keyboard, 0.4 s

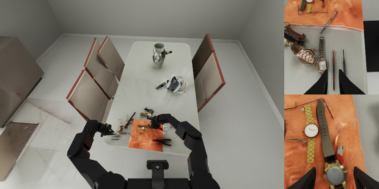R 46 1175 606, -53 84 11, 22 1 98, 54. L -291 1127 509, 73 69 -2, -3 1 -100, 16. Camera 1200, -3 77 64, 100 3 0

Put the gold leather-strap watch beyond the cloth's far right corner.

R> x54 L> a2 r4
